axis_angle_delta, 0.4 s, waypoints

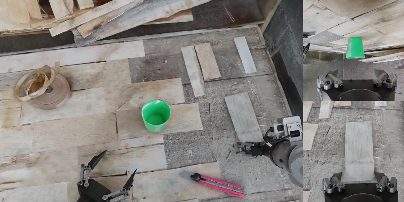R 396 -281 5, 45 7 -89, 15 -99 0, 80. L 331 96 132, 79 -56 -26, 58 82 0, 89. Camera 156 31 857, 42 -3 -91, -6 -100 0

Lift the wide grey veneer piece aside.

right position: 0.0 0.0 0.1; rotation: -0.35 -0.91 -0.22 0.5; gripper: 9.0
left position: -0.1 0.1 0.0; rotation: 0.50 -0.39 0.77 0.4; gripper: 9.0
